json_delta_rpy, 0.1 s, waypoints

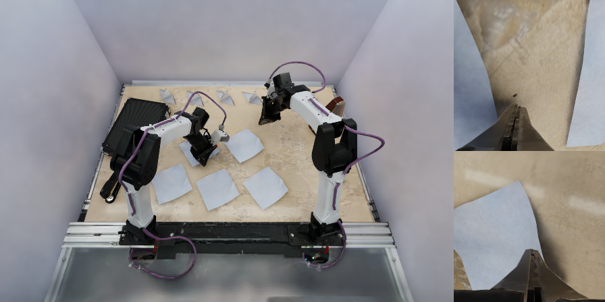R 457 -128 89, 33 39 -86, 13 -92 -37, 0. L 291 115 23, -14 -38 -91, -84 -44 31, 0. Camera -106 21 856, 48 0 -88, 0 -100 0

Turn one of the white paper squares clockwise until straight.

{"right": {"rotation": {"roll": -0.2, "pitch": 0.2, "yaw": -0.1}}, "left": {"position": {"x": -6.8, "y": 3.8, "z": -14.6}, "rotation": {"roll": 0.2, "pitch": 1.0, "yaw": 0.1}}}
